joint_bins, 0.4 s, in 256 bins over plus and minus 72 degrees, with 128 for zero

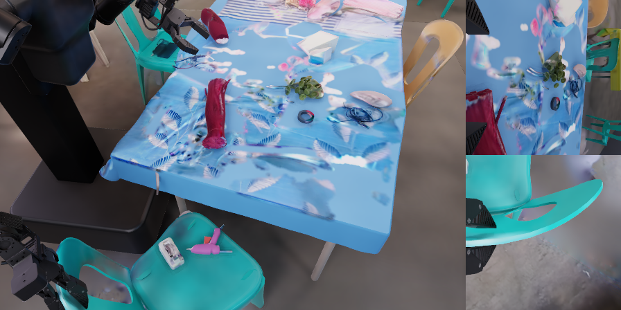R joints 36 -41 -56 -96 -87 68 -28, 242 -667 16, 35 -19 -92, -67 -74 -10, 21. L joints 30 15 19 -161 33 71 5, 373 228 155, 81 -13 -57, -15 -99 2, 108. Camera 653 -825 817, -12 63 -76, 99 16 -2

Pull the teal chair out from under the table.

138 133 116 128 130 129 135 0 128 128 128 128 128 128 128 255
